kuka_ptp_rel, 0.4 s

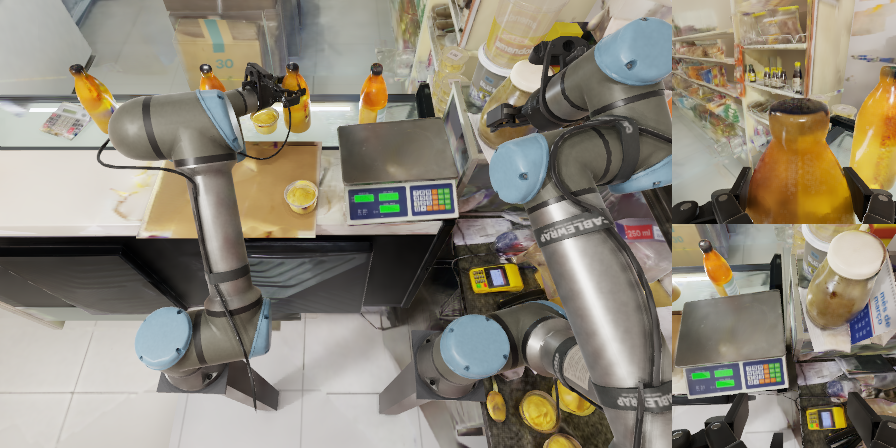R joints -74 -53 -111 -78 82 14, 371 -376 424, 50 -2 -87, -1 -100 2, 88. L joints -78 -138 -94 26 37 21, 802 112 164, 68 -69 -24, -71 -71 0, 81. Camera -170 -32 956, 51 1 -86, 2 -100 1

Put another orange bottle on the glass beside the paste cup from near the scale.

L: PTP_REL {A1 0.00, A2 -0.36, A3 0.04, A4 0.33, A5 0.00, A6 0.00}
L: GRIP(45.2)
